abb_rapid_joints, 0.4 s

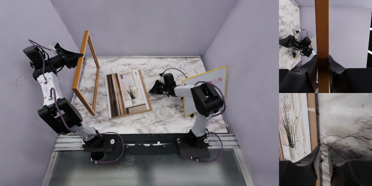R joints 23 109 54 13 -23 36, 371 -58 29, 47 62 -63, 12 -75 -65, 18. L joints 34 94 88 -11 82 -72, 382 352 385, 66 -75 -6, 3 -5 100, 20. Camera -112 42 853, 49 -1 -87, -1 -100 0
T_ROB_R: MoveAbsJ [22.6,109.3,53.6,12.6,-23.4,35.6], vmax, fine, tool0;
T_ROB_R: g_MoveTo 18.0;
T_ROB_L: MoveAbsJ [33.8,93.7,87.5,-11.3,82.0,-72.0], vmax, fine, tool0;
T_ROB_L: g_MoveTo 20.0;

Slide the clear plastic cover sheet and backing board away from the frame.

T_ROB_R: MoveAbsJ [22.4,109.3,53.8,15.1,-23.8,35.8], vmax, fine, tool0;
T_ROB_R: g_MoveTo 19.2;
T_ROB_L: g_MoveTo 0.0;
